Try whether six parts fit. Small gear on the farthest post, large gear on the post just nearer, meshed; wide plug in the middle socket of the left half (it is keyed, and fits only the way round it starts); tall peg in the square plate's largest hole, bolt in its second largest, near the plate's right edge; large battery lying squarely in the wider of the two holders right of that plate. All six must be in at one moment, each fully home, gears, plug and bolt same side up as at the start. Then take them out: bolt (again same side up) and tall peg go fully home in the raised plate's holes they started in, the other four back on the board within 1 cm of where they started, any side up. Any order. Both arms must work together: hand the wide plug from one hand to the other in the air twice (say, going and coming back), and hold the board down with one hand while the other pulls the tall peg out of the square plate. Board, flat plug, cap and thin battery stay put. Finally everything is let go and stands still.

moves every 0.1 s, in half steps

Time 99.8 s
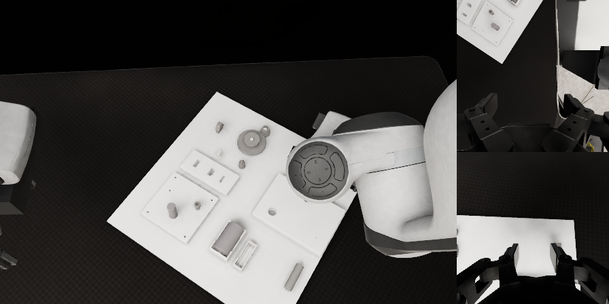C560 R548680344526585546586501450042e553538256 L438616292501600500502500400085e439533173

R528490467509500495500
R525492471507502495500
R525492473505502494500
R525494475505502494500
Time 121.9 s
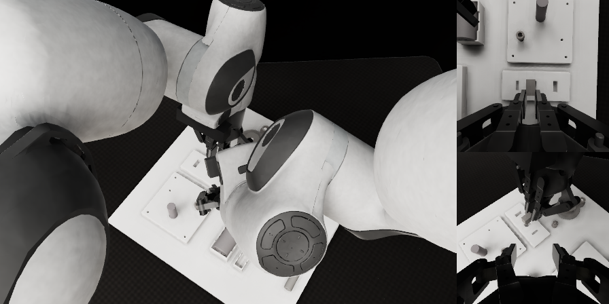C560 R499666328483581556596500529048e550532245 L493679350488597481416500554011e456554271

L497506508
L498504504
hold
hold
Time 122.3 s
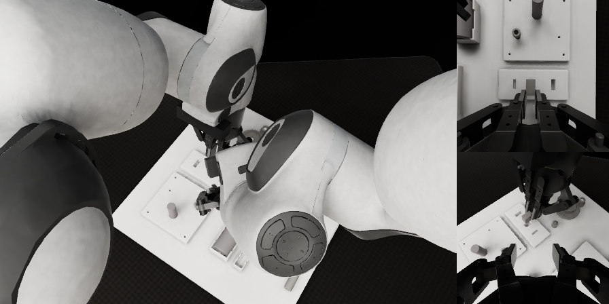C560 R499666328483581556596500529048e550532245 L493680351487597480416500555011e456555272

L500496498
L500496498
L500496498
L498496498
L498496498
L498496498
L498496498
L498496498
L498496498
L498496498
L498496498
L498496498
L498498498
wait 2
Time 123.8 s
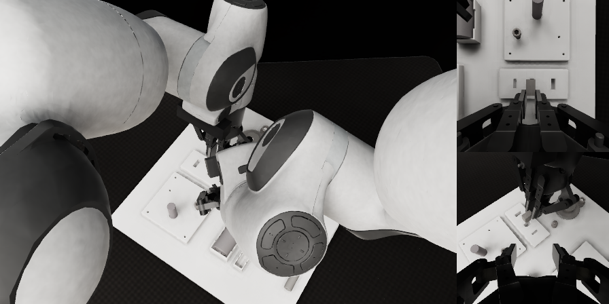C560 R500666328483581557596500529048e550532245 L493680351487597480417500555011e456555272

hold
L498500496
L498510498
L500516498
L500518498
L500524500
L502528504
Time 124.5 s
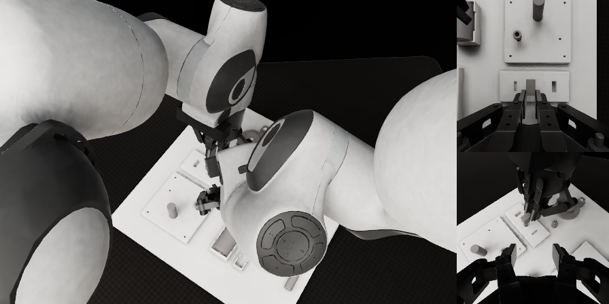C560 R500666328483581557596500529048e550532245 L493681350486597479417500555011e456555272

L501528506
L503530508
L503530510
L505528513
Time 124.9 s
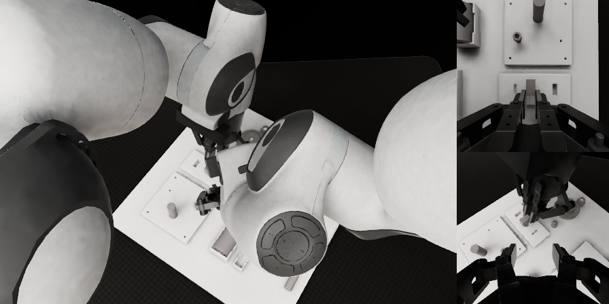C560 R500666328483581556596500529048e550532245 L492682349486597478417500555011e456556272

L505528513
L507526513
L506524515
L506524515
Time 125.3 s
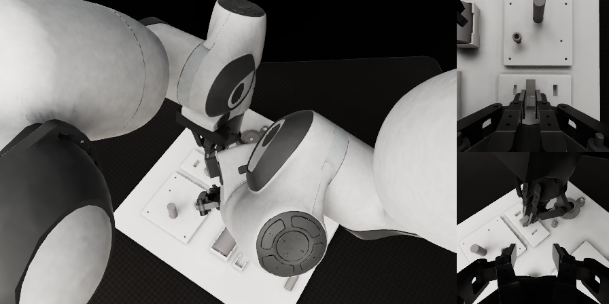C560 R500666328483581556596500529048e550532245 L492683349486597478417500555011e456556273

L506524515
L505520513
L505514509
L503506506
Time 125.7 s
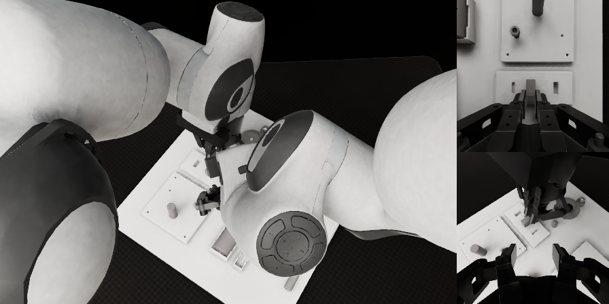C560 R500666328483581556596500529048e550532245 L493685350487597480417500555012e456557273

L503504506
L503504506
L503504506
L503504506
L503504506
L504504504
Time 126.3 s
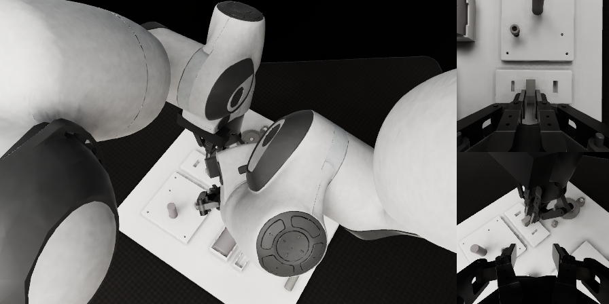C560 R500666328483581556596500529048e550532245 L493685351487597480416500555012e456557274

L504504502
hold
hold
L502490500
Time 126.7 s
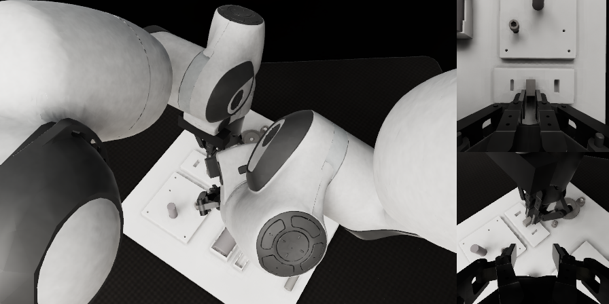C560 R500666328483581556596500529048e550532245 L493687351487597480416500555012e457558274

L502488502
L504488502
L504488504
L506488505
L505488507
L507488507
L507488507
L507488507
L507490507
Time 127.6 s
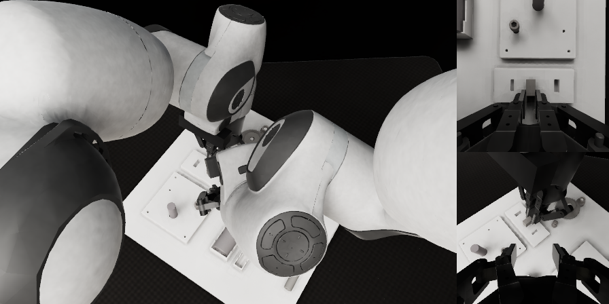C560 R500666328483581556596500529048e550532245 L493686351487597480416500555012e457558274

L505490507
L506492505
L504494504
L502496502
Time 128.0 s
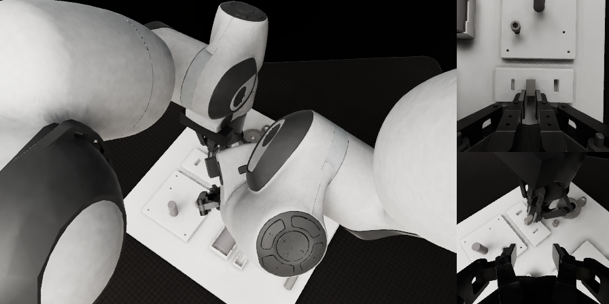C560 R500666328483581556596500529048e550532245 L494685352487597480416500555012e457558274

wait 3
L498504496
L495508491
L493510491
L493514491
L493518491
L493522491
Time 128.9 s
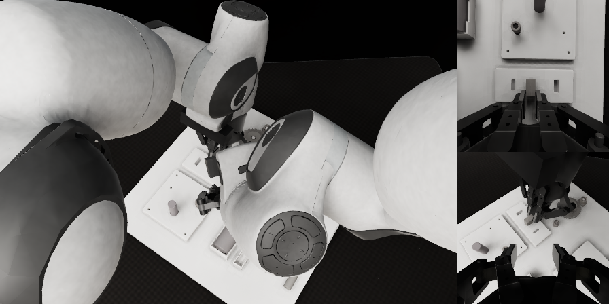C560 R500666328483581556596500529048e550532245 L494686352486597480417500555012e457559274

L493522491
L495518493
L495516493
L495512493
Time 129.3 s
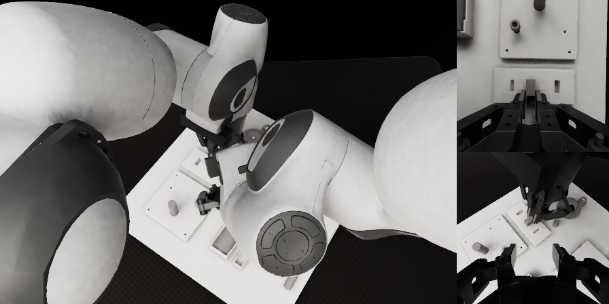C560 R500666328483581556596500529048e550532245 L494687352486597480416500555012e457559275

L495510493
L495510491
L495510491
L495510493
L495510493
L496504496
L500498500
L500498500500500500521
L500498500500500500521
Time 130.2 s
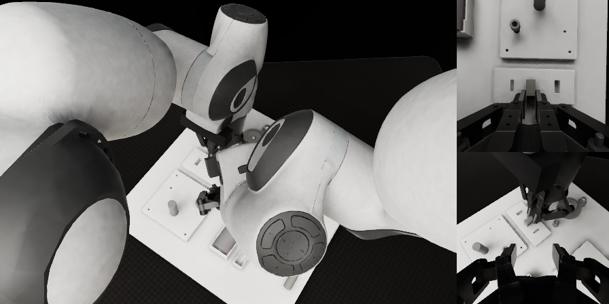C560 R500666328483581556596500529048e550532245 L494687352487597480416500555017e457559275

L500498500500500500521
L500498500500500500510
hold
L498496500
L500496500
L500496500
L500496500
L500496500
L500496500
hold
L500496500
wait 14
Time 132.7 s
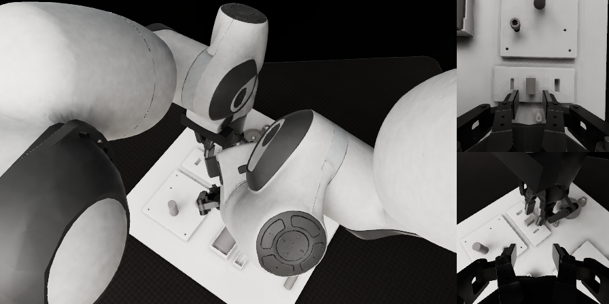C560 R500666328483581556596500529048e550532245 L494687352487597480416500555032e457559275

hold
hold
L498500498500500500468
L498500498500500500468
L498500498500500500470
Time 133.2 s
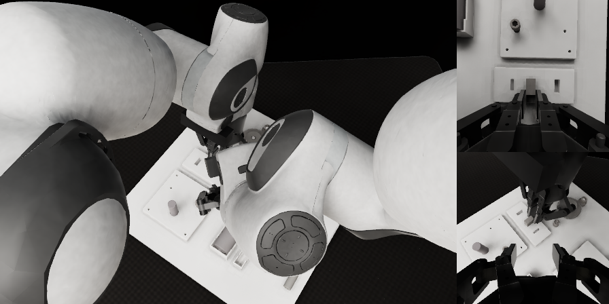C560 R500666328483581556596500529048e550532245 L494687352487597480416500555013e457559275

L498500498500500500486
L498500498500500500489
L498500498500500500489
L498500498500500500489
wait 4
L498492498
L498484498
L498476498
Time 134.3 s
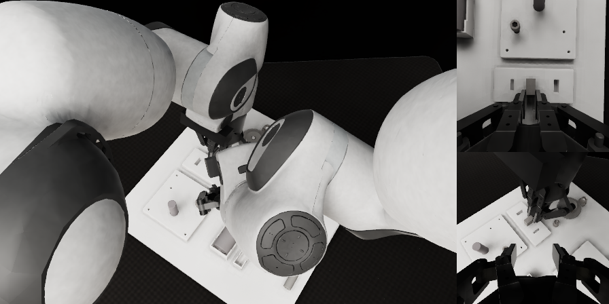C560 R500666328483581556596500529048e550532245 L494686352486597480416500555011e457559274

L500470498
L500468498
L502470498
L502474498500490498490
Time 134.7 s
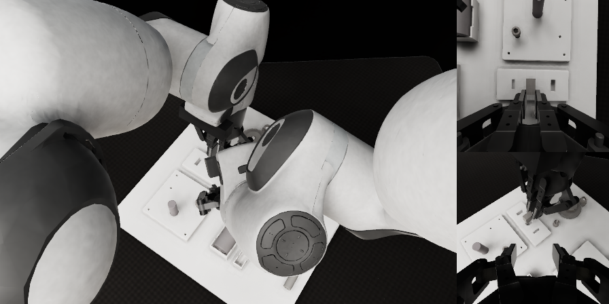C560 R500666328483581556596500529048e550532245 L493681352486597480416499555011e457557273

L502478496502480498490
L505482494502466496490
L507484491500456496490
L511486489501450492490
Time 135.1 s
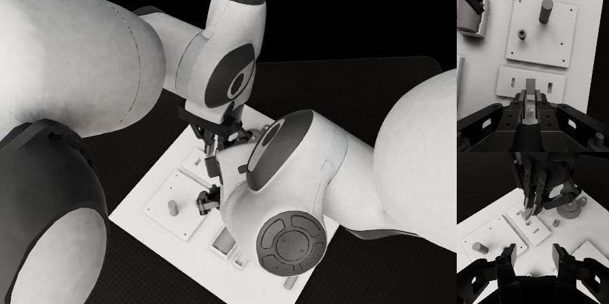C560 R500666328483581556596500529048e550532245 L492678352487597480409496541011e456554271

L515486490501446492490
L515486492501446492490
L515486494501446492490
L515486496501446492490
